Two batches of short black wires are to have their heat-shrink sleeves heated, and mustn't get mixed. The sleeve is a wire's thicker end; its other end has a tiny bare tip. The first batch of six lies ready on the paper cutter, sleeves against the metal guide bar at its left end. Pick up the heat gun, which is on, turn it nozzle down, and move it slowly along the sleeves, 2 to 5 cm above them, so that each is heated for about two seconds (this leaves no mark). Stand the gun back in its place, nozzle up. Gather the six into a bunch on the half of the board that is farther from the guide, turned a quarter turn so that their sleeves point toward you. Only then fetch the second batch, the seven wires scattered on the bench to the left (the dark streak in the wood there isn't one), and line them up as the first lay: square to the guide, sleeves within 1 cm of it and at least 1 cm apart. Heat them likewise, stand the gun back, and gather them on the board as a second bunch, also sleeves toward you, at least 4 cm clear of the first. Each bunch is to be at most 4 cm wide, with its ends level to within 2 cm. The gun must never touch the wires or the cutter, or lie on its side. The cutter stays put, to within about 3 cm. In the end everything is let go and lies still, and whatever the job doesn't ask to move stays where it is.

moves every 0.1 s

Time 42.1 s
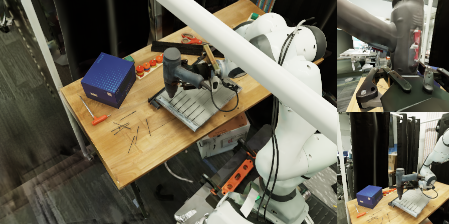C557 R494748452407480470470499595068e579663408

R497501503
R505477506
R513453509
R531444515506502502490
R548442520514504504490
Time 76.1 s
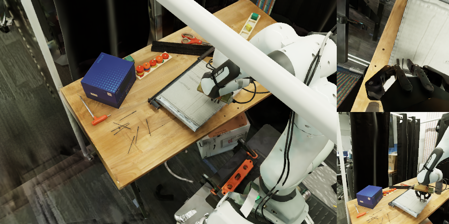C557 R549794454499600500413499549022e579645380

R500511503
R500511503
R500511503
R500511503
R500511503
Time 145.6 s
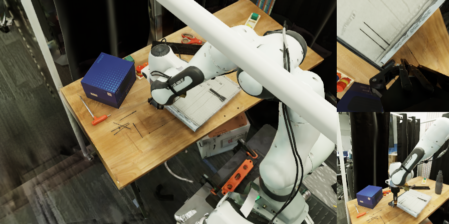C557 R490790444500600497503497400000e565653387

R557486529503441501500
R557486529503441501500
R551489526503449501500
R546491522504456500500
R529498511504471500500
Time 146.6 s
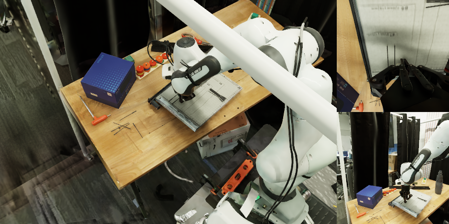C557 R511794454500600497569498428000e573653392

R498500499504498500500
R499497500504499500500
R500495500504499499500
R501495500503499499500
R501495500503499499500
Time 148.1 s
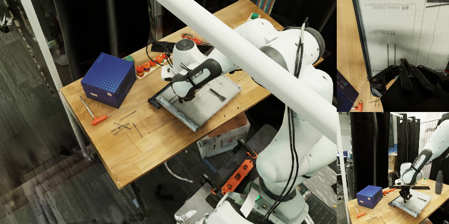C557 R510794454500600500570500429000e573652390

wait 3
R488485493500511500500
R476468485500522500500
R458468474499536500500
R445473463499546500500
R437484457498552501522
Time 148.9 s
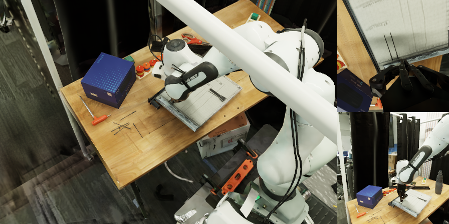C557 R502787450500600502546502411000e571650386

R435494456497555501522
R437499459497557501519
R437502463497557500510
R436507465496558500500
R435511466496558500500
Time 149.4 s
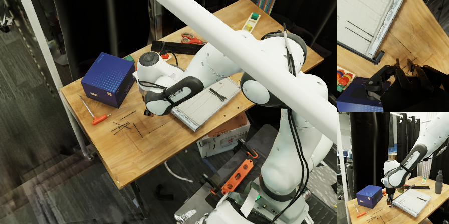C557 R477784431499600503470503405022e562651380

R444527472496556500500
R454543478496554500500
R470551489497546499500
R481553498497540500500
R487546504498527500500
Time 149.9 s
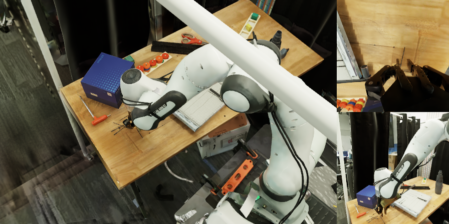C557 R465796422500600501421501439022e550658381

R490538506498516500500
R491525505498509500500
R490515503499505501500
R490508502499503501500
R491506500
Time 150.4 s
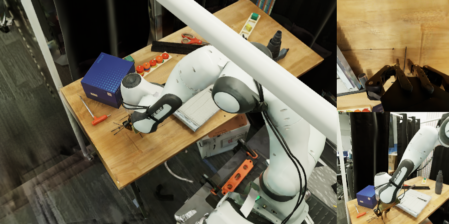C557 R465802424500600501415501447022e546662383

R492506500
R493506500
R494506500
R496506500
R498504500
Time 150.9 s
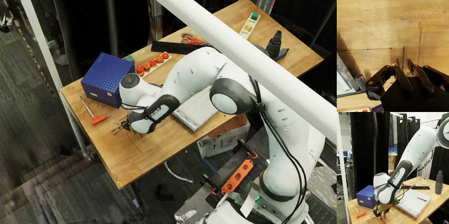C557 R463803424500600501414500449022e545663383

hold
hold
hold
R501498500
R501498500
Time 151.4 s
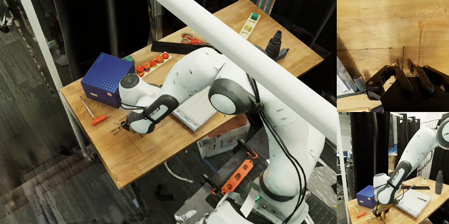C557 R463804424500600500414500448022e544664383

R501498500
R502498500
R502499500
R502499500
R501499499
R501499499
R501499499
R501499499
R501499499
R501499499
R501499499
R500501499
R498503499
R498505500
R497506500
R497507500
R497508500
R497509500
R497510500
R497511500
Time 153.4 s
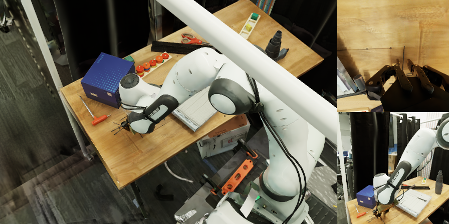C557 R463804424500600500415500448022e544664384

R497511500
R496511500
R496511501
R495511501
R495511501
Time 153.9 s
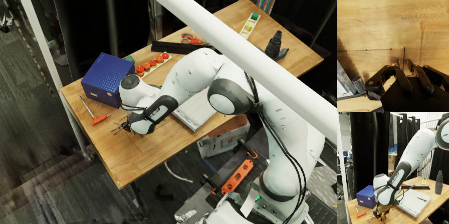C557 R463806424500600500415500448022e543665384

R495511501
R495511502
R495510502
R500500500
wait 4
R500501500
R500501500500500500478
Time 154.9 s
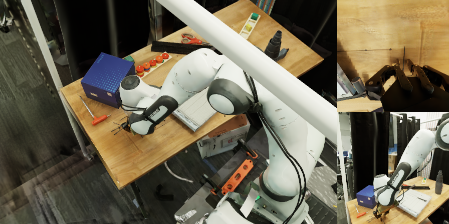C557 R463806424500600500415500448021e543665384

R501501500500500500478
R501501500500500500481
R501502500500500499490
hold
hold
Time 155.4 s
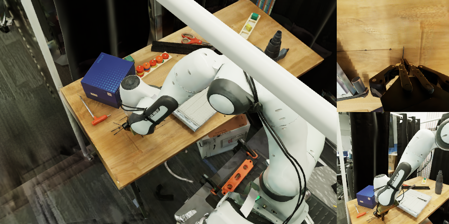C557 R463806423500600500415500448002e543665384

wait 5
R501499500
R501496500
R501493500
R501490500
R501490500
R500491500
R499491500
R499492500
R499492500
R499492500
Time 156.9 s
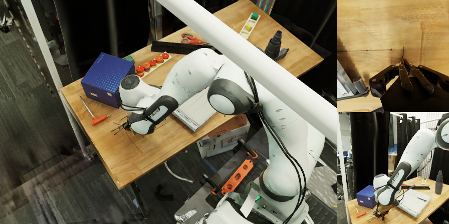C557 R463806423501600500415501448002e543665384

R499492500
R499494500
R499497499
hold
hold
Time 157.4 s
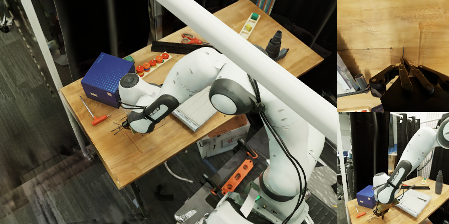C557 R463803424501600500415501448002e544663383

R500502499
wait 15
R501477502500490501498
R504453504500480501498
R519444515500465501498
R537441525500453500498
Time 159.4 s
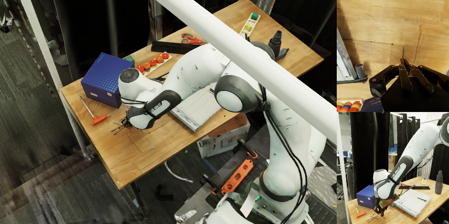C557 R462798424499600499423499436002e547661383

R556457533501446500498
R567475536501443499498
R572488535501441499498
R570494533500440499498
R566495533500440500498
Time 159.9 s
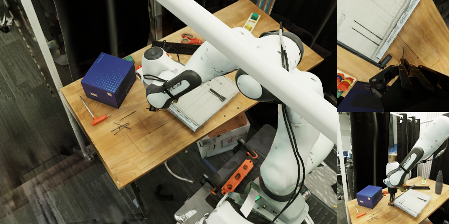C557 R485788441500600499489499401002e563653386

R563494533501440501498
R560493533501441501498
R559492533501441501498
R551495529502449501498
R544497524502457501498
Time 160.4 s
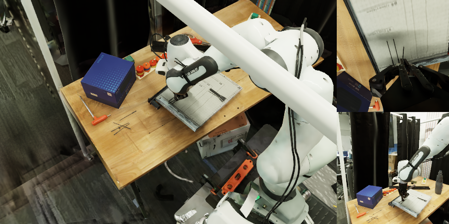C557 R505789453501600498551498414002e572651389

R527504513502472501498
R513510504502483501498
R502512498502490501498
R496513496502493501498
R496512498502495500499
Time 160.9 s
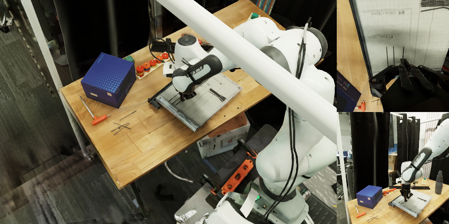C557 R512792455500600497567498426002e574651390

R496510501503495500498
R497506503503496500499
R498503504503497500499
R499501504503497500499
R499500504503497500499
R499500504503497500499
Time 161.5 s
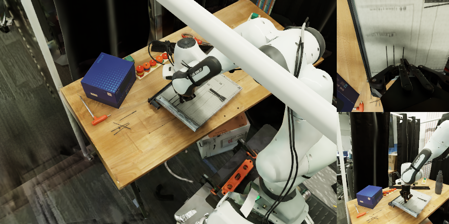C557 R511794454500600497568498427002e573652392

R499500504503497500498
R500501503502498500498
R500501502
R501501502
R501501502
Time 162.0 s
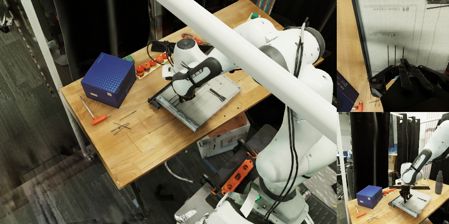C557 R511794455499600499570500429002e573652392

hold
hold
hold
hold
hold
R500499500500500500514
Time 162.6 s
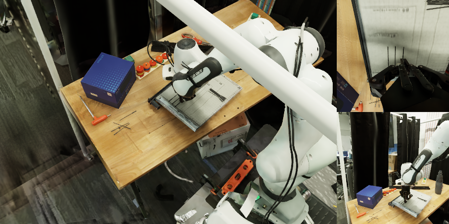C557 R511794455500600499570500429002e573652392

R500499500500500500509
R484482495500506500508
R468466491500512500500
R445466483500522500500
R430471475499528499500
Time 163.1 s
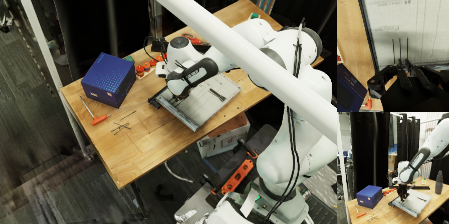C557 R504790455499600501564502423011e571652390

R421481469498533499506
R419490468497534499506
R419498473497535499500
R420503478497536499500
R420505481497536498500
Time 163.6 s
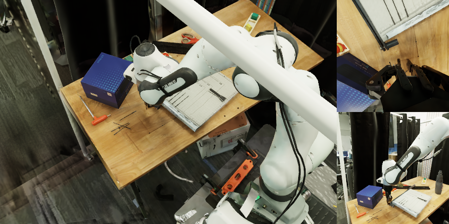C557 R471785441497600502524502403017e559656387

R419505482497536498500
R418507483498536497500
R418509483498536497500
R433524488498533497500
R449539493498530498500
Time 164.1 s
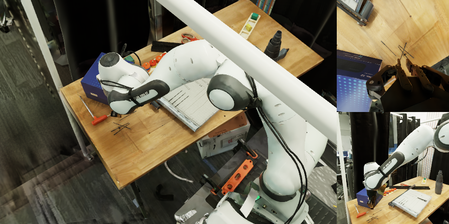C557 R442788432498600501482501402017e542668388

R471545500498525498500
R486545505498521498500
R492535507499515499500
R494526506499510499500
R494513503499506500500
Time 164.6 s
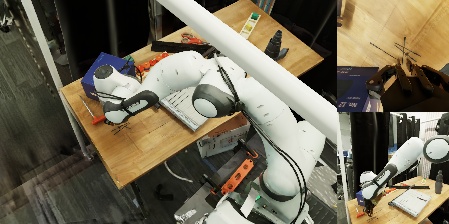C557 R438803433500600500463500407017e534679389

R494504501499504500500
R494499500500503500500
R495497500
R497497499
R498498499
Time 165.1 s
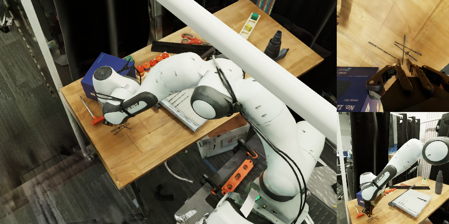C557 R437804433500600501462501408017e533680390

hold
hold
hold
hold
hold
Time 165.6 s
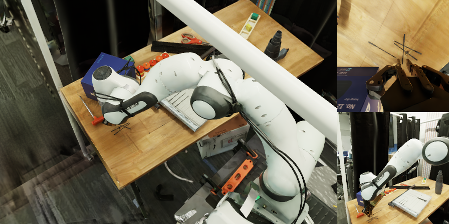C557 R437804433500600501461501408017e533681389

hold
hold
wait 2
R499502500
R499504499
R498505499
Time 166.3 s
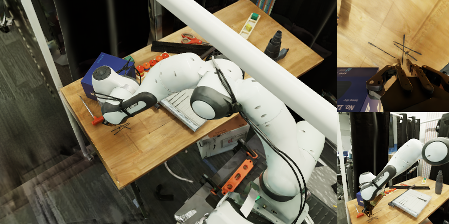C557 R437804433500600500461501408017e533681390

R498506499
R498505499
R498503500
R498501500
hold
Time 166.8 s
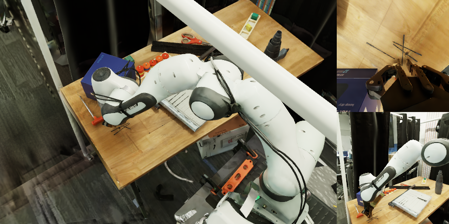C557 R437806432501600500461500408017e532682390

hold
hold
R499501500
R499502500
R499503500
R499504500
R499504501
R499504501
R499505501
R499506500
R499507500
R499507500
R499508500
R499509500
R499510500
R500500500
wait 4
R500501500
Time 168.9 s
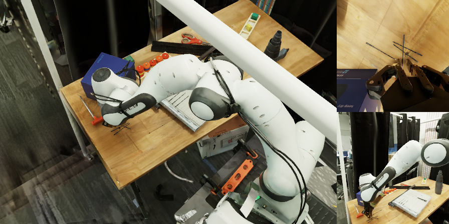C557 R437806432501600500461501408017e532682390

R500501500500500500483
R500501500500500500483
R500501499500500500486
hold
hold
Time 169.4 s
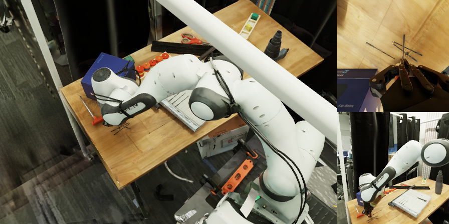C557 R437806432501600500461501408002e532682390

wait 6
R500499499
R500496499
R500493499
R500490499
R500490499
R501490500
R501490500
R501490500
R501491500
R501491500
R501491500
R502494500
R504497499
R505500498
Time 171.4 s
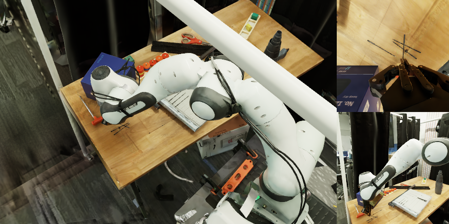C557 R436803433500600501460501408002e532681389

R505501498
R504501498
R502500499
hold
hold
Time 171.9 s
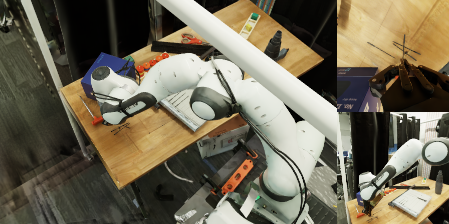C557 R437804432501600500460501408002e533681389

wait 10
R500495500
R500490500499500501498
R500484500
R501480500
R507468501500509501498
R512458502500519500498
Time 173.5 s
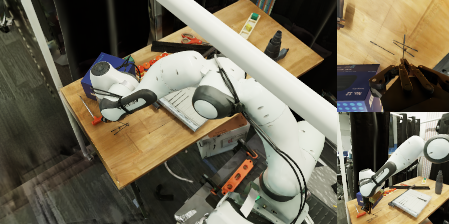C557 R437797433500600500456500410002e535677388

R537460509500534500498
R559465516500544500498
R580478521500551499498
R589489522501554500498
R591496522501555501498
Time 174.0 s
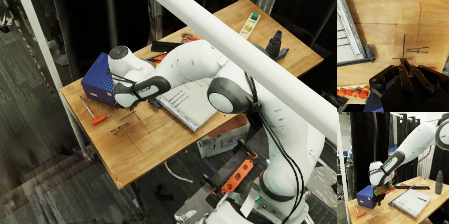C557 R459787441502600499414501449002e545663384

R590499520502555502498
R588499519502555502498
R586498519502555502498
R583496519502555502498
R582496520502555502498
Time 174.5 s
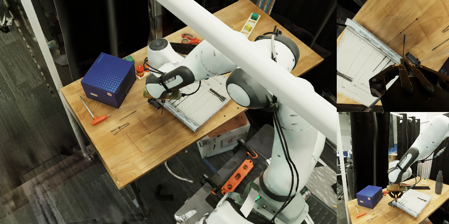C557 R494788450503600498402503518002e558653381

R576496520503552502498
R572496520503549502498
R557499516503540503498
R545502513503531503498
R523509507503519502498
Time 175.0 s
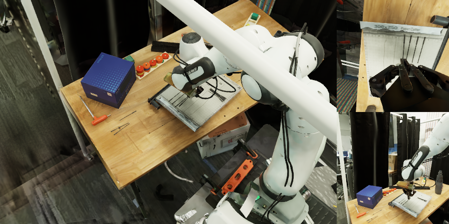C557 R521788456502600498426503567002e567649380

R506515503502510502498
R494516501502504502498
R489516502503502501498
R487515504503500501498
R487514505
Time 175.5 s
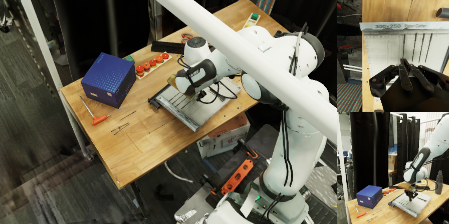C557 R523792454501600498430502571002e567649380

R488511506
R489508508
R490506508
R490505508
R490505508
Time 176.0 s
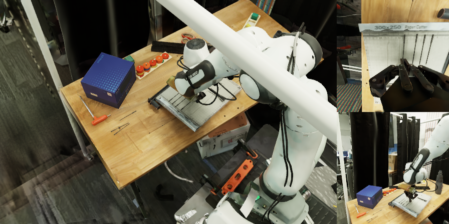C557 R522793454501600498430502571002e566649380

R490505508
R491505507
R494504506
R496502506
R498500505
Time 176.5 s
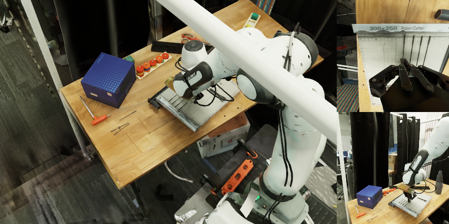C557 R520794455500600500429500571002e565650381

R499499503
hold
hold
R502499499
R502499499
R501499499
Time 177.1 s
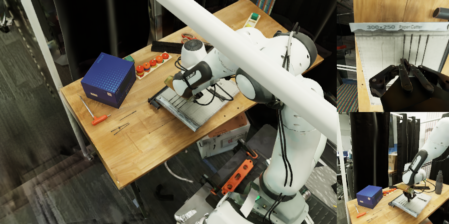C557 R520794456500600501430499571002e564651382

R501499498
R501499498
R501499498
R501499498
R501499498
R501499498
R501499498
R501499498
R501499499
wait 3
R500499499
R499499498
R499499498
R499499498
R500499499500500500514
R500498499500500500509
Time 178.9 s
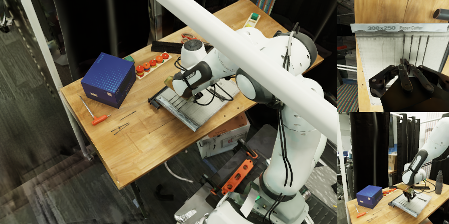C557 R520794456500600500429500571003e564651382

R489483494500489500508
R478467489500478500500
R462468483500462500500
R451474480501451499500
R445487478502445499500
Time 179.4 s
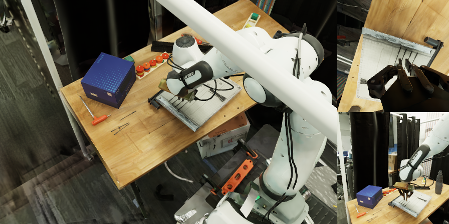C557 R508785450498600499409499541011e567648378

R443498479502442498500
R444504480502441498500
R443507483502441498500
R442509486502441498500
R441510487502441498500
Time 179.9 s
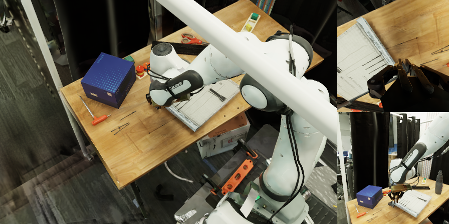C557 R487783438497600499405497469011e563649376

R440511487502441498500
R439511487502440498500
R438512487502440498500
R438512488502441498500
R437512488502441498500
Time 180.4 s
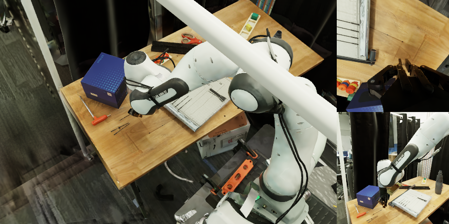C557 R468782429498600499445498416011e556653378

R437512489502441499500
R436515488501441499500
R436518488501441499500
R443533492501442499500
R450547495501442500500
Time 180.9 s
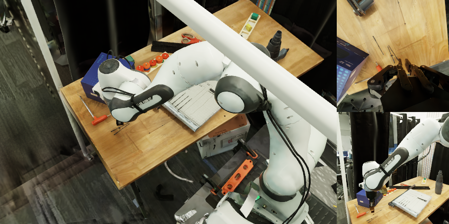C557 R445784420499600499524499403011e546663383

R465556501501449500500
R478559506501455500500
R485552509501469500500
R487543510501481501500
R487530508501490502500
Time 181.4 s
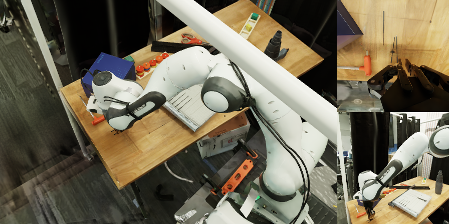C557 R441799419502600498563497422011e539673389

R487520506502494503500
R488514505502496503500
R489511505502497502500
R490511505502497502500
R492512505502498502500
